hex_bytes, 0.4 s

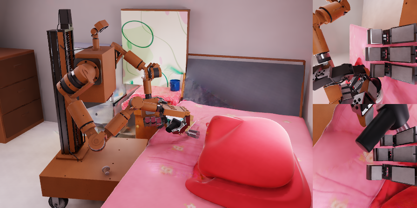R 89 746 1614, -34 94 5, -72 -29 63, 16, tips -136 -52 131, -145 -102 120, -102 -111 109, -64 -122 100. L 28 715 1705, 29 -19 -94, -60 73 -34, 9, tips -136 68 120, -115 86 113, -82 103 112, -59 127 101. Camera 860, 0 34 94, 100 0 0

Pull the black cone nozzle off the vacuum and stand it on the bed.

72F7056BB8996EB7DEE12800800800800800800800800800800800800800800800800800800EFD800800800800800800800800800800800800
